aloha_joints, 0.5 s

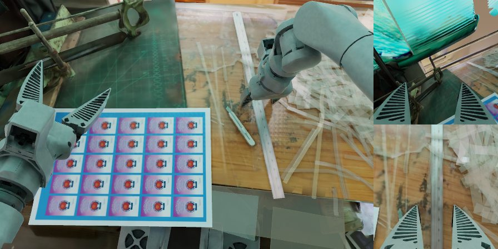R joints 17 -23 -111 -49 126 -61 -21, 621 -175 20, 15 5 -99, 23 -97 -1, 80. L joints 84 1 23 -167 94 71 -71, 471 221 323, 94 0 -34, -14 -91 -38, 119. Camera 206 -48 802, 38 8 -92, 12 -99 -4
[1.474, 0.009, 0.399, -2.919, 1.648, 1.236, -1.235, 0.99, 0.302, -0.409, -1.936, -0.861, 2.195, -1.059, -0.370, 0.66]

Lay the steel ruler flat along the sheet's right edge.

[1.474, 0.009, 0.399, -2.919, 1.648, 1.236, -1.235, 0.99, 0.290, -0.400, -1.942, -0.848, 2.180, -1.054, -0.357, 0.66]
